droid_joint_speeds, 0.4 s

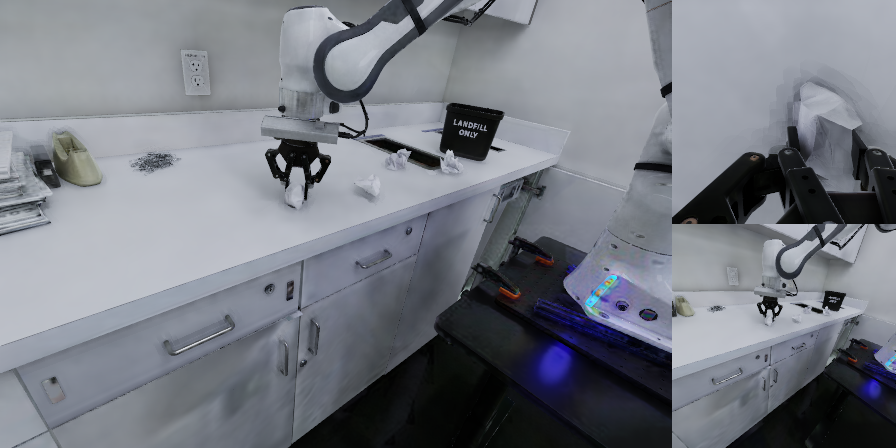R joints 19 31 15 -104 -12 134 82, 555 346 23, 0 0 -100, 69 73 0, 37. Camera 28 756 327, 60 -63 -49, -67 -73 10

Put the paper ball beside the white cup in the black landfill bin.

[-0.13, -0.51, 0.05, -0.19, 0.16, -0.18, -0.15, 0.99]
